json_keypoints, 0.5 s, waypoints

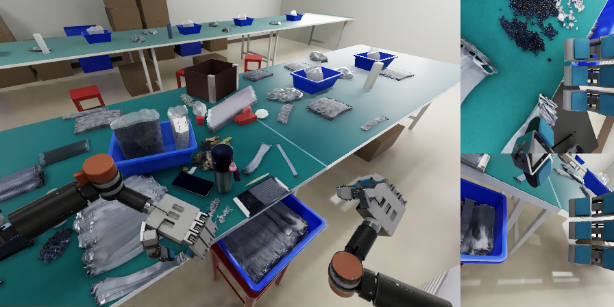R 573 -413 99, 61 27 -75, -25 96 14, 41, tips -100 -62 138, -102 -116 138, -76 -133 134, -50 -149 131. L 380 145 30, 2 7 -100, 17 -98 -6, 26, tips -99 67 134, -93 105 129, -67 121 128, -38 132 120. Base. Head 0 41. Camera 126 2 655, 75 0 -66, 0 -100 1
{"right": {"points": [500.0, -444.8, 189.0, 580.4, -441.8, 94.9, 565.0, -383.4, 103.3], "thumb": [-99.6, -62.0, 138.1], "index": [-102.1, -115.7, 137.5], "middle": [-76.4, -132.6, 134.4], "ring": [-50.2, -148.8, 131.4]}, "left": {"points": [377.9, 136.5, 149.4, 384.0, 121.8, 28.2, 376.3, 167.4, 31.2], "thumb": [-99.4, 67.4, 134.5], "index": [-92.7, 104.9, 129.1], "middle": [-66.8, 120.9, 127.8], "ring": [-38.5, 131.8, 119.8]}, "base": [0.0, 0.0, 0.000], "head": [0.000, 0.717]}

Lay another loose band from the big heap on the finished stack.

{"right": {"points": [500.1, -445.0, 189.1, 580.7, -443.0, 94.8, 564.8, -382.5, 103.6], "thumb": [-99.6, -62.6, 137.8], "index": [-101.6, -114.9, 137.2], "middle": [-76.0, -131.8, 134.0]}, "left": {"points": [377.3, 136.2, 169.3, 382.6, 120.7, 48.0, 374.7, 168.0, 51.1], "thumb": [-99.4, 67.7, 134.3], "index": [-92.8, 105.1, 129.2], "middle": [-66.4, 120.2, 127.4], "ring": [-38.6, 132.0, 119.9]}, "base": [-0.1, 0.1, 0.000]}
